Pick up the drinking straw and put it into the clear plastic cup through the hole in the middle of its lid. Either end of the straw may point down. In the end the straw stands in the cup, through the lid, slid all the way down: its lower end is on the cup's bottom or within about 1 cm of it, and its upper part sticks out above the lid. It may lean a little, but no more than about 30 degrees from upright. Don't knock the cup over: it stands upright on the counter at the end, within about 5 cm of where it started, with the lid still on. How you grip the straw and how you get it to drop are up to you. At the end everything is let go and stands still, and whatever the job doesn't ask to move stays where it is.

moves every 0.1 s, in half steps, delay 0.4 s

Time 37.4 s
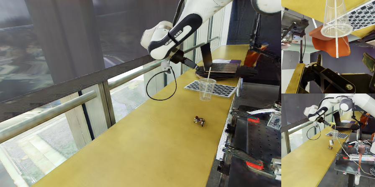C524 R579557448583556504494501600088e591479356

hold
hold
hold
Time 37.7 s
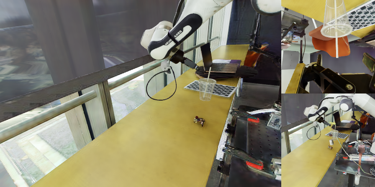C524 R579557448583556505494501600088e591479356

done
